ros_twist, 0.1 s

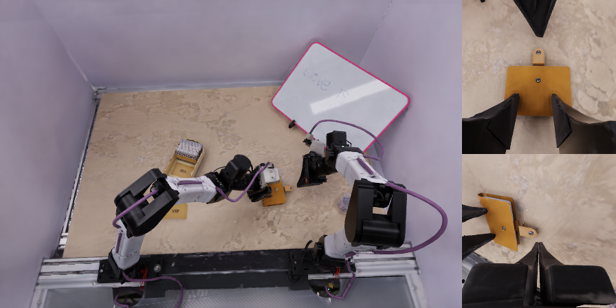R 260 -271 42, 22 43 -88, 8 -90 -42, 0. L 248 -158 39, 10 -88 -47, -99 -10 -2, 50. Camera -86 -27 938, 47 0 -88, -4 -100 -2

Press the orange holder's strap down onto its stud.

right_twist: {linear: {x: 0.000, y: 0.000, z: 0.000}, angular: {x: 0.00, y: 0.00, z: 0.00}}
right_gripper: {position: 0.000}
left_twist: {linear: {x: -0.001, y: -0.002, z: -0.016}, angular: {x: 0.00, y: 0.00, z: 0.00}}
left_gripper: {position: 0.050}
